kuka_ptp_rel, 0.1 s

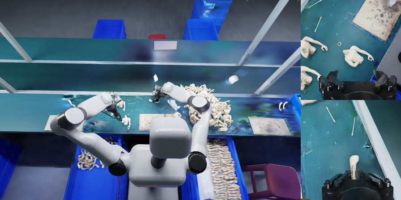R joints -147 -74 86 59 72 -27 -38, 628 20 15, 12 40 -91, 97 -26 1, 13. L joints 86 51 -32 -110 -86 27 37, 402 291 140, 6 -17 -98, -85 -52 4, 87. Camera -167 40 1332, 52 0 -85, 2 -100 1

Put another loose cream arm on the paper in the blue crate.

R: PTP_REL {A1 0.00, A2 0.00, A3 -0.01, A4 -0.05, A5 0.00, A6 0.00, A7 -0.06}
R: GRIP(0.0)
L: PTP_REL {A1 -0.03, A2 -0.02, A3 0.03, A4 -0.02, A5 -0.05, A6 -0.03, A7 -0.02}
L: GRIP(87.6)
